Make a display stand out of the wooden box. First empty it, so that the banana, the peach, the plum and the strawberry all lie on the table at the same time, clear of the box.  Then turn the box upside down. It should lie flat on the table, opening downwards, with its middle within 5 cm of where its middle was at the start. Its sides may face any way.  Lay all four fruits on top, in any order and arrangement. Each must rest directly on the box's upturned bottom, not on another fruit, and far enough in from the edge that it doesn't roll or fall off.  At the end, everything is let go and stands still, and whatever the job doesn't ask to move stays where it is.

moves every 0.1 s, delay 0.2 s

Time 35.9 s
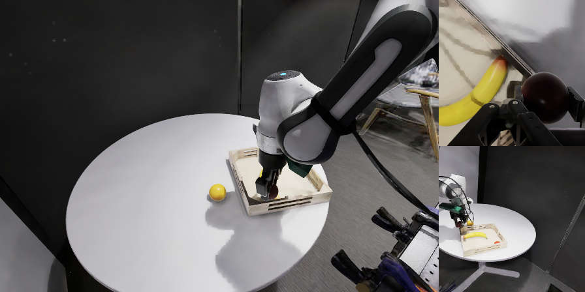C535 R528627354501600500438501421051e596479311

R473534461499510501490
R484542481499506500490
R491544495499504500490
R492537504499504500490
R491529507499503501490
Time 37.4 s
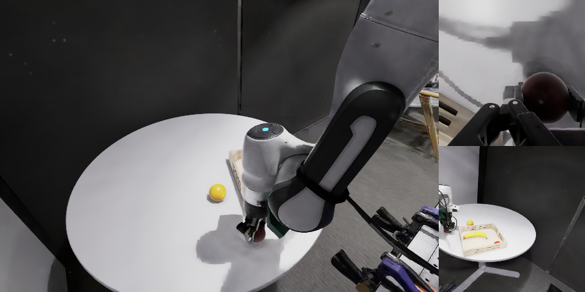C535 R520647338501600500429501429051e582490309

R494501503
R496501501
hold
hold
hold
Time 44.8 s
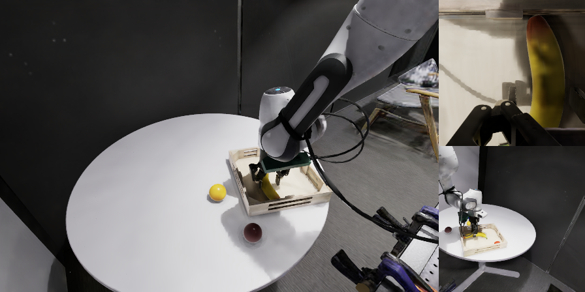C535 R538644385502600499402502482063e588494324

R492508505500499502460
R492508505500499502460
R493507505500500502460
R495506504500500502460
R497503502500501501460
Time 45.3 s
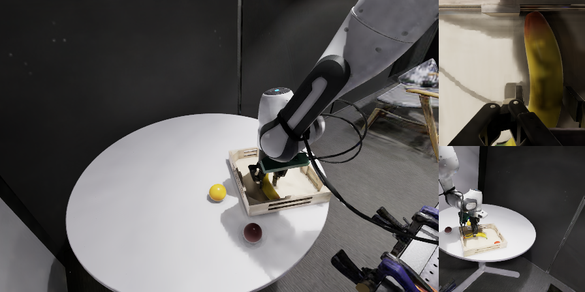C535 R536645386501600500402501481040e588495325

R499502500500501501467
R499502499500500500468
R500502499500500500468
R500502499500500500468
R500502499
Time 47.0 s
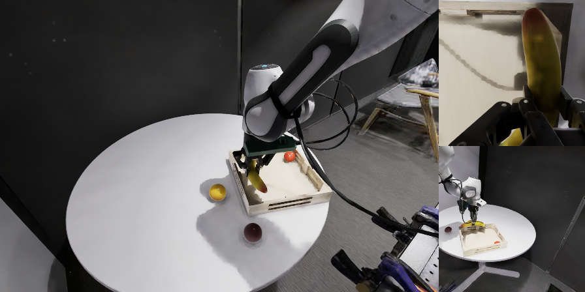C535 R517627377496600499402496480032e588489317

R463494428501502495490
R463496431501502495490
R466511442502502496490
R469526452502502496490
R481538473502502496490
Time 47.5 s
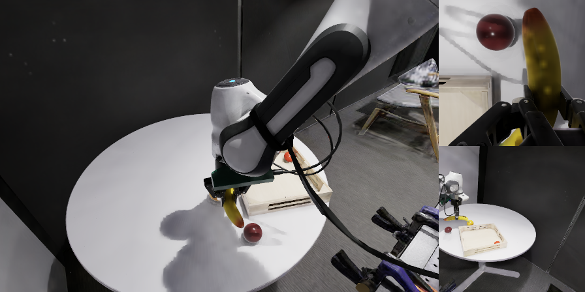C535 R498628346497600497402496480032e581490307

R490543491503501496490
R496537504504501497490
R499529508504501498490
R499518508503501499490
R499510507503501499490
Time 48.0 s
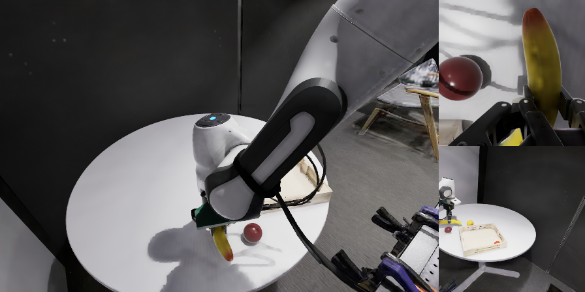C535 R493644338499600497402499481032e574498304

R499504507503501499490
R500501506503501499490
R501501505503501498490
R502501505502501498490
R502501505502501498490
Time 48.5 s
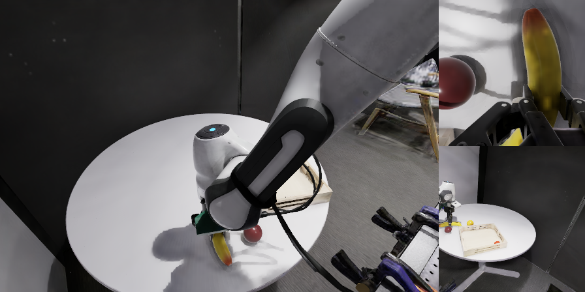C535 R493647338499600497402498481032e572502305

R502501504502501498490
R503501504502501498490
R503501504502501498490
R503501504502501498490
R503501504502501498490
R503500504502501498520
R503500504502501498520
R503489504502501498520
R503477503502500498513
R504452505
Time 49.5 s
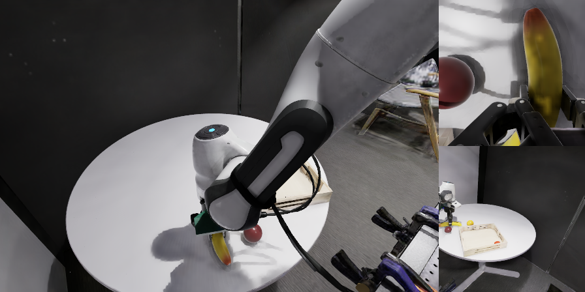C535 R493648339499600498402499481048e572501305

R508430506
R524423521500504498500
R542425534500508498500
R561445548500515497500
R572465554499520497500
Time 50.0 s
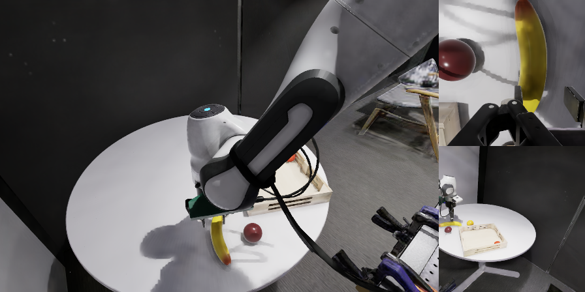C535 R492632345498600500401498484052e577495306

R575480554499525497500
R572488551498528498500
R567490549498531500500
R563489548498533501500
R561488550499535501505
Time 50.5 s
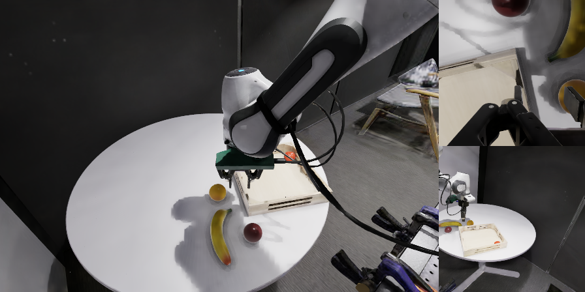C535 R515626371501600501401501513052e586488312

R559487551499535502505
R558488551499535502505
R557489551499535502500
R556490551498535502500
R554492553498534501500
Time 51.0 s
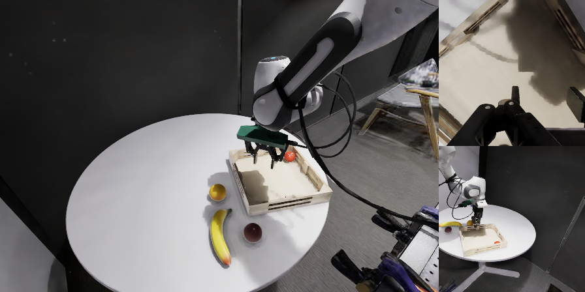C535 R538625395501600501415500553058e592487319

R550494553498531501500
R546497553498528501500
R538500546498523501500
R531502539497519501500
R521502528497514501500
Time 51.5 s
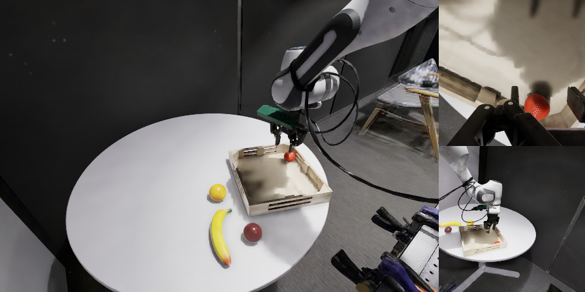C535 R559624417501600502441499581058e596490327

R513501521497510501500
R504499511498507501500
R499496503498505501500
R496494498498503501500
R496493496498502502500
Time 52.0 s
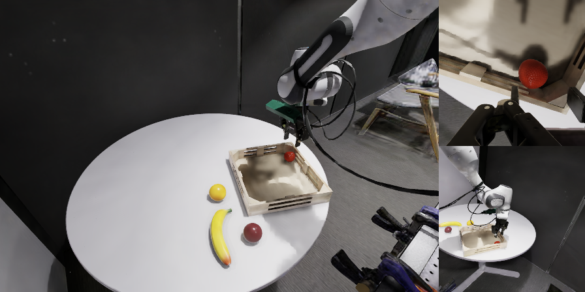C535 R567627427501600502450499587058e597494333

R496492495498502502500
R496492495497502502500
R497492496
R498493497
R500494497
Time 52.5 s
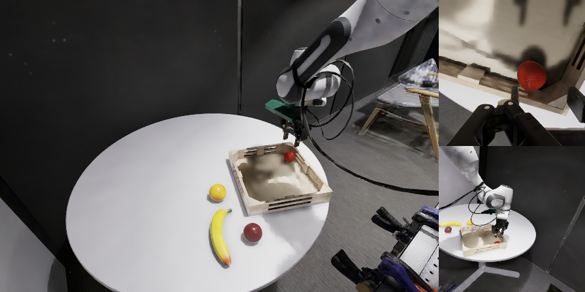C535 R566627426500600500452500588058e597495333

R501496497
R501497497
R501499497
R501500497
R502500497
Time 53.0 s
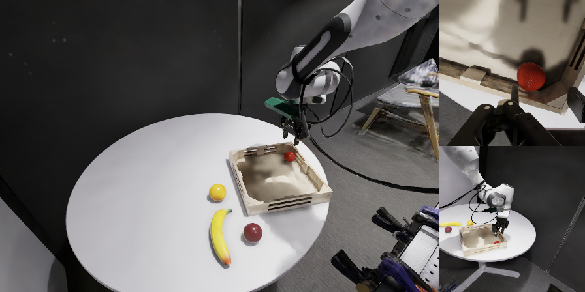C535 R565625426499600499452500588058e597494333

R502501498
R502500498
hold
hold
hold
hold
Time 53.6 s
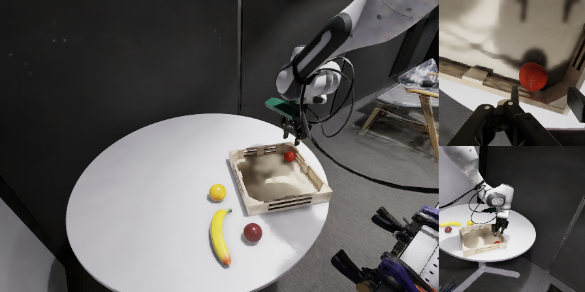C535 R566625426500600499452501588058e597494333

hold
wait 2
R497508498503503495500
R494516495506505490500
R495530496508509484507
R497544499510510480507
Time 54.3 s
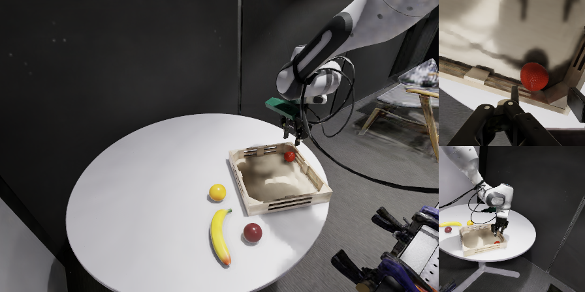C535 R565625425501600499454501589058e595495331

R502549505509508483505
R507549511507504488500
R508540517505502493500
R509531520504501496500
R506521520503501497500
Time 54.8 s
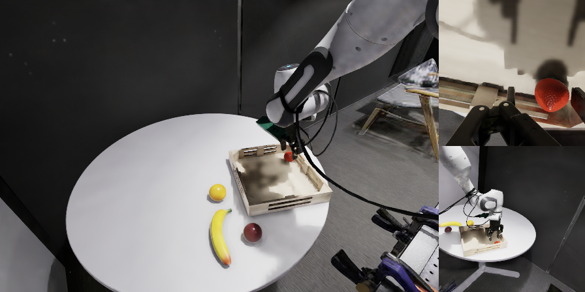C535 R565640420517599505461502592066e586502328

R502517517503501498500
R501514513
R499512511
R498510511
R497508511
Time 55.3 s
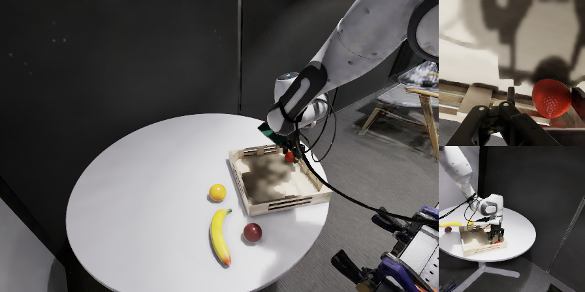C535 R567643422518598506461501592066e584506330

R497508511502501499460
R497508511502501499460
R498508509501500499460
R499507507501500499460
R499505504500500500460
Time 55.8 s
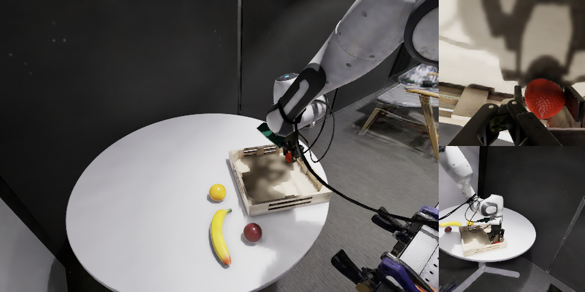C535 R567644424519598507462500592044e584507331

R500505501500500500460
R501505499500500500460
R501505498500500499460
R501505498
R501505498
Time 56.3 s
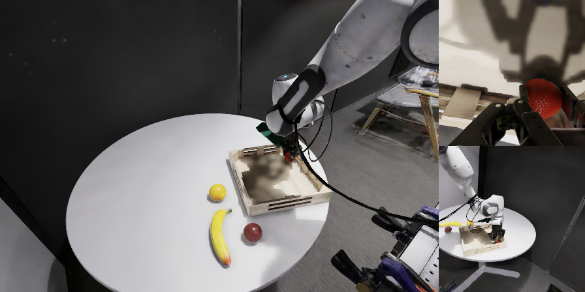C535 R566644425519598508462500592041e585508332

R501505498
R501505498
R498494497
R495483497
R486461494
R479440491
R463436474498498500490
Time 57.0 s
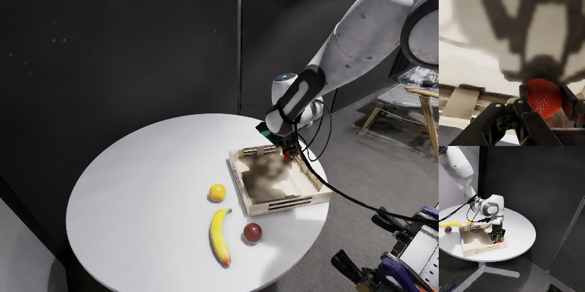C535 R565643427519598509462498592041e584507330

R450439458497496500490
R441457443497491499490
R439473434497487498490
R441486430497483498490
R443492430497481498490
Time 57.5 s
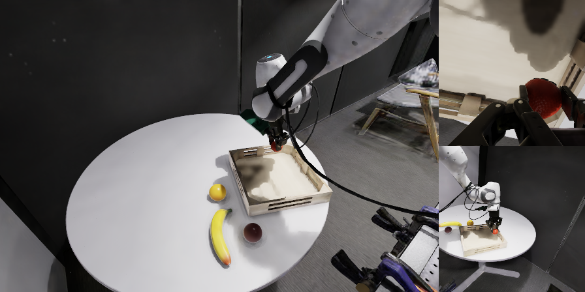C535 R544626418517598512454497589041e582500323

R445493432497479498490
R446491435498478499490
R445489438498476499490
R443488440499475500490
R441489442499474500490
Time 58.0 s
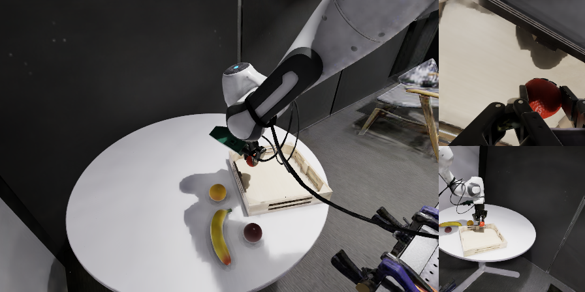C535 R519627395515598515433499574041e577499312

R439489443499475500490
R438491444499476499490
R438492446499477499490
R438500447499482498490
R439507448499486497490
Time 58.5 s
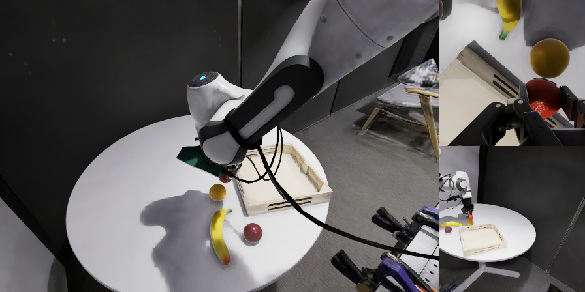C535 R493625373508598518415498552041e572501305

R448523457499491496490
R457537466500494496490
R474544480501497497490
R486544491501499497490
R494535497
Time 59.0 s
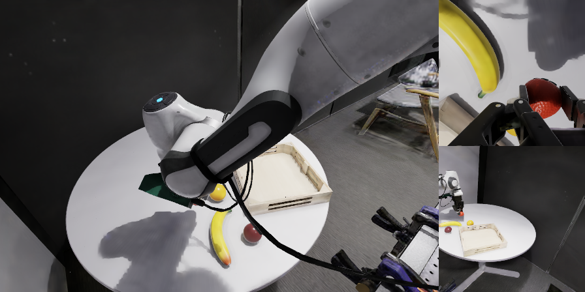C535 R474633357507598518409499542041e566511301

R495525499
R495515499
R495509499
R496505498
R497503497
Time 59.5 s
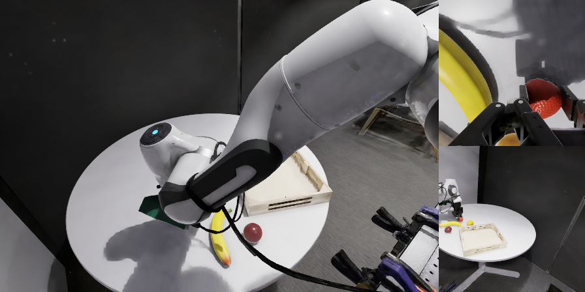C535 R474646357509598519409500542041e562522301

R498503496
R499503496
R500503496
R500503495
R500503495
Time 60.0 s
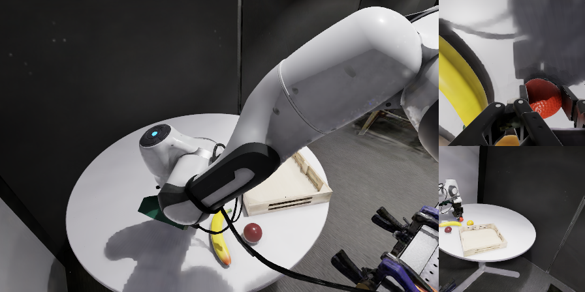C535 R473646357509598519409500542041e562523301

R500503495
R500503495
R500503495
R500503495499499500520
R500503495499499500520
R499492493499499500520
R498480492499499500513
R497454490499498500500
R498433488498496500500
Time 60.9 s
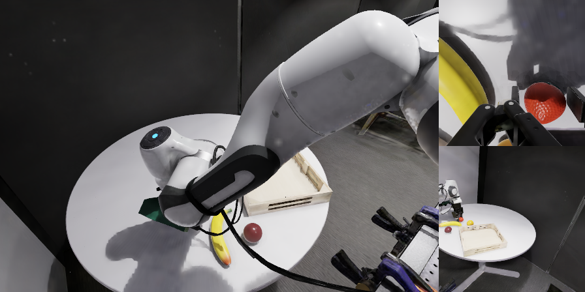C535 R473647356509598519409500542061e562522301

R516424502496490499500
R537424516494484498500
R560443533491479497494
R575463544489475497494
R579479547488472499493
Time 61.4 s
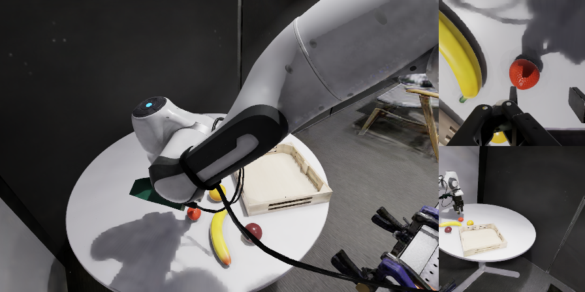C535 R472627362504598518405499531060e567512304

R577488546488471500500
R572492541489472501495
R565493536489473501500
R555493527491478502500
R546494521492482502500
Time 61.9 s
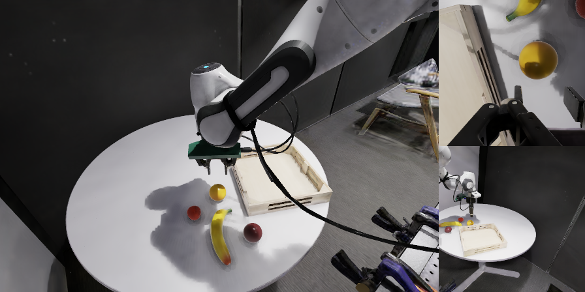C535 R498625386503600507400503499050e579501318

R534494510494487502500
R525495503495490502500
R515493494496493502500
R508491490497495502500
R505490487498497502500
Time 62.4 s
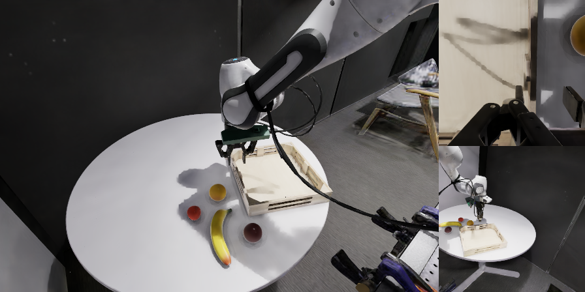C535 R511627397502600501401502483050e585500326

R504490487498498502500
R505490488
R506490489
R507491490
R507494492
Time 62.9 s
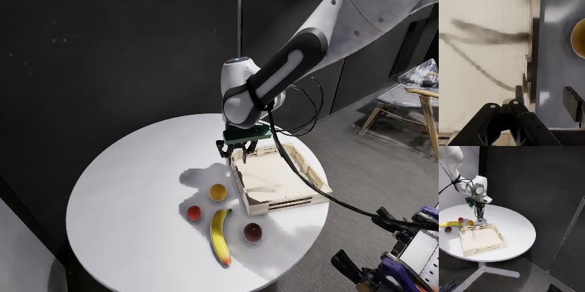C535 R510626396500600500402500481050e586499326

R506498494
R504501497
R501503499
R499503501
R498502502
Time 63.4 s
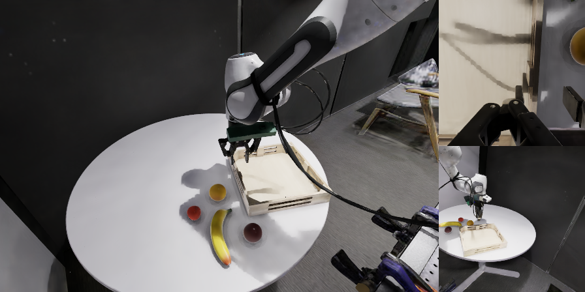C535 R512624393500600499402500481050e588496325

R498502503
R498502502
R498502502
R498502502
R498502502
R498502502
R498502502
R498501502
R498501502
R498500502
R499500502
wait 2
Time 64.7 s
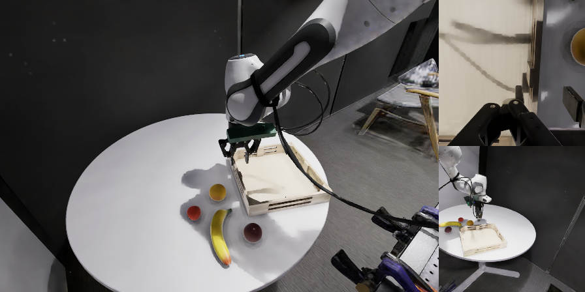C535 R512624393500600499402499481050e587496325

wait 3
R500510499
R500520499
R500533499
R499543501
R498543502
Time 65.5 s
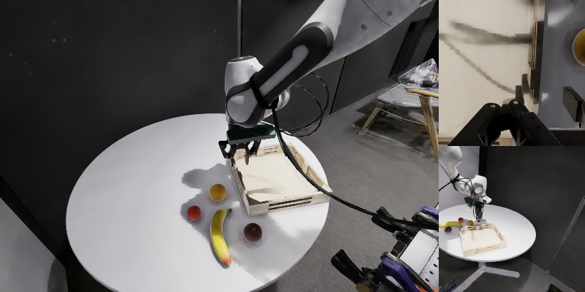C535 R512628393500600499402500481050e586499326

R496539502
R496529503
R495520503
R495513502
R496509502
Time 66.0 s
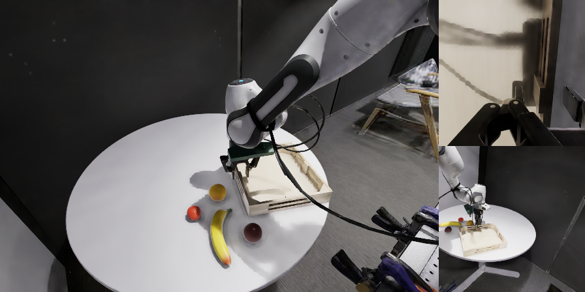C535 R513642393501600499402501480050e583506329

R496505501
R497503501
R497501501
R497500501
R498500500500500501460
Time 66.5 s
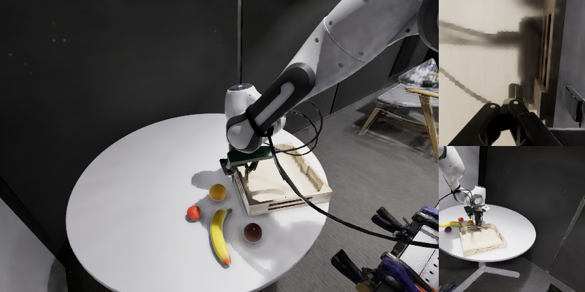C535 R512644393501600499402501480050e582508329

R498500500500500500460
R499500499500500500460
R499500499500500500464
R500500499500500500474
R500500499500500500483
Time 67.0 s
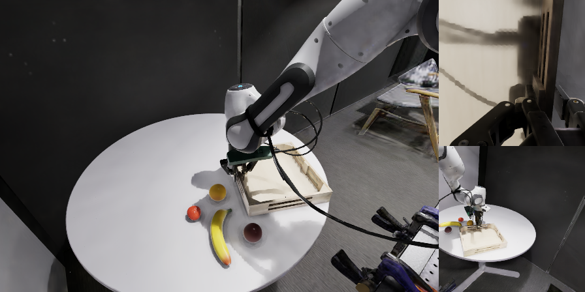C535 R512644394500600500402500481017e582508330

R500500499500500500490
R501500499500500500490
R501490499499500502490
R501480499499500503490
R503461500498500509490
R505442499497500514490
R511420499496499519490
R519405497496499522490
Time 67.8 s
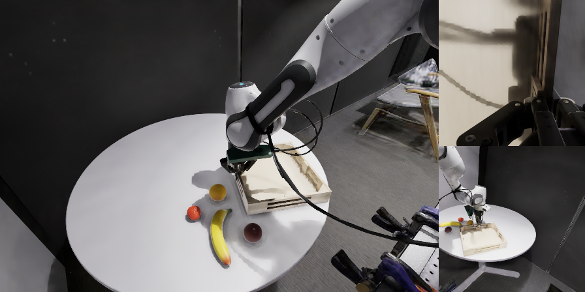C535 R510640395494600499402494482010e587504330

R530398495495498527490
R538397493495498530490
R548402492495498533490
R554408493496498533490
R556418493497498534490
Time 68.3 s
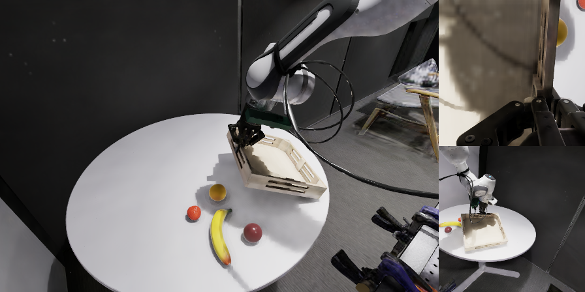C535 R513608398457590490411456486011e607487331

R555425492497497534490
R550434491497497534490
R545439492497497535490
R538449492496498535490
R533455493496498536490
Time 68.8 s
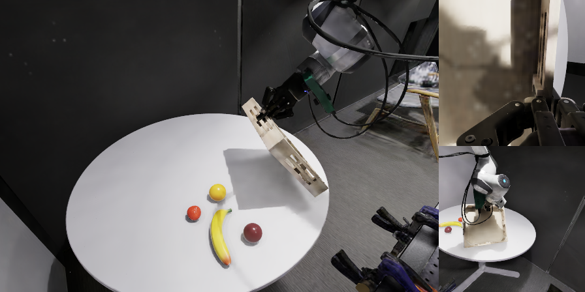C535 R532582401421559485441420491010e630476328

R524469493496498534490
R517480494496498532490
R508491495497499528490
R503498496497499525490
R500499497498499520490
